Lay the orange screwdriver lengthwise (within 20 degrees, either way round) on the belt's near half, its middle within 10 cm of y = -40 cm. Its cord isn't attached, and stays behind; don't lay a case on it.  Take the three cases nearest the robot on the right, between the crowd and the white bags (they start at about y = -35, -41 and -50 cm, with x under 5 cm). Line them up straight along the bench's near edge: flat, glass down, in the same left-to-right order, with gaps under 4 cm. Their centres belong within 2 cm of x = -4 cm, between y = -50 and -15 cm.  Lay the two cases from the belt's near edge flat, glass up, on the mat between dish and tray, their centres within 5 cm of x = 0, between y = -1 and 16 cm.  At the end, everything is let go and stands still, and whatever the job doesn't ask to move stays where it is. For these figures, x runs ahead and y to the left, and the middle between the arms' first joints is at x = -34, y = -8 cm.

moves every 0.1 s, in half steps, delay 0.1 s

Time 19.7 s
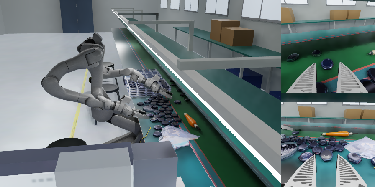C520 R513689654590537523526496403064e362616615 L564686746587547487484503401069e419642804

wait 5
R516510504 L516516498
R531520509502498500500 L533530499
R545528513502496498500 L547540499
R549530513 L553540496502500500500
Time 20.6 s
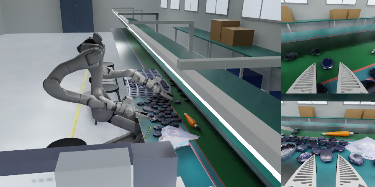C520 R516691654590537524527496404064e365620615 L568691745587547487483503401069e422643802

R545524513502498500500 L547536495
R539518512 L541526498
R531512511 L531514498
R523508509 L523506495
